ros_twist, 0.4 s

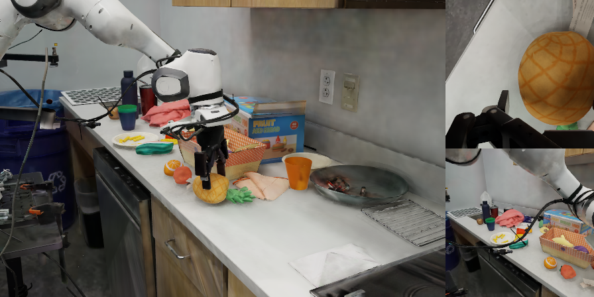R 581 -382 56, 6 -7 -100, 77 64 0, 88. Camera 104 -1396 508, 42 85 -30, 90 -44 0

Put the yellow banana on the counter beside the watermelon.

twist: {linear: {x: 0.027, y: 0.082, z: 0.171}, angular: {x: 0.07, y: -0.05, z: 0.02}}
gripper: {position: 0.082}
